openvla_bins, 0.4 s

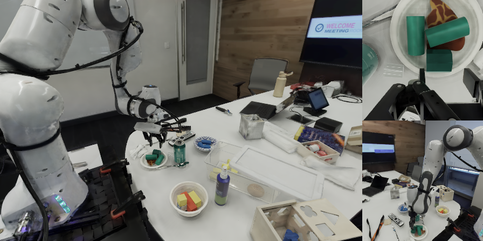R -142 142 993, 1 89 45, -95 -12 27, 55. Camera 652, -2 -89 -46

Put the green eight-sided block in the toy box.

128 129 127 128 128 128 159
